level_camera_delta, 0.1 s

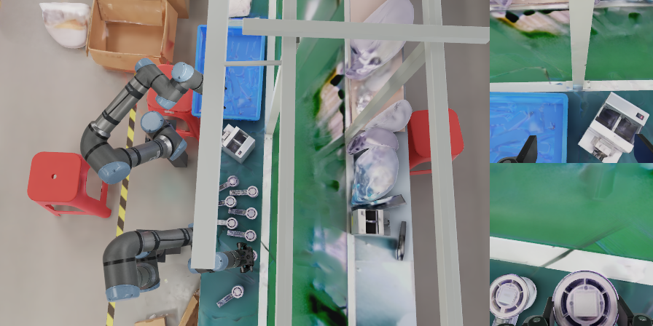R 25 2000 -33, 46 88 6, 13 0 -99, 58. L -88 1683 653, 50 87 -2, -5 0 -100, 88. Camera 2127, 0 98 21, 100 0 0

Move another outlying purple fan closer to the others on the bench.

R485501506500497500460 L500500500500500500501
